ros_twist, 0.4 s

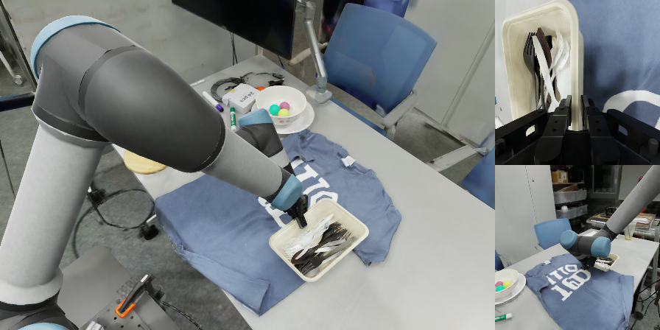R 575 -49 82, -10 -64 -76, 12 75 -65, 12. Camera 104 -292 874, 49 44 -75, 67 -74 0

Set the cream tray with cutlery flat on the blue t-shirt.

twist: {linear: {x: 0.087, y: 0.185, z: -0.016}, angular: {x: 0.03, y: 0.00, z: 0.00}}
gripper: {position: 0.011}
